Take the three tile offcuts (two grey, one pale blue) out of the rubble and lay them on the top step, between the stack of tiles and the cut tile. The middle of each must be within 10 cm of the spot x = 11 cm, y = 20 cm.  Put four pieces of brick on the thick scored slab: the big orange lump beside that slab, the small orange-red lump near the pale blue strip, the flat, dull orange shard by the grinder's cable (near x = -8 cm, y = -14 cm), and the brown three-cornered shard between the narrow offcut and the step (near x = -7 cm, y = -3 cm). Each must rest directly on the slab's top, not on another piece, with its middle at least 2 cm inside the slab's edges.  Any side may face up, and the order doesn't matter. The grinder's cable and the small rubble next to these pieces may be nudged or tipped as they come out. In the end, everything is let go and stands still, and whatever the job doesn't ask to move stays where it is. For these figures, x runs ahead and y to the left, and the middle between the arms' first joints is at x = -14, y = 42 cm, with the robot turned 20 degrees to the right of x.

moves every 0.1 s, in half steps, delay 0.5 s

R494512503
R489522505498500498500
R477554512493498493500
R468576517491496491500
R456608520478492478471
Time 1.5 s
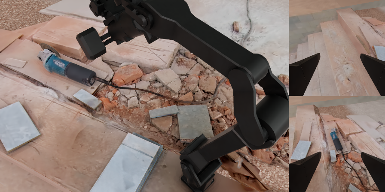C550 R475602390450566556572496569087 L357606286451563560576498565087

R452622521469488467471
R450630521460484456484
R452630521454482451506
R456628520460486458500
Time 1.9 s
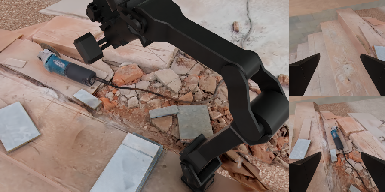C550 R470611392451570553571496571087 L357606286451563560576498565087

R458630518467488465500
R466616517480492478500
R475602514489496487500
R483568508
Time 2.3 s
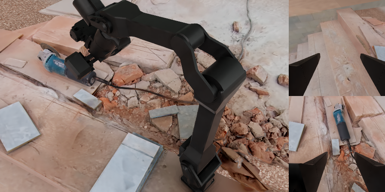C550 R460637398470591528562497578057 L357606286451563560576498565087

R493544505
R498518502
R500506500
hold
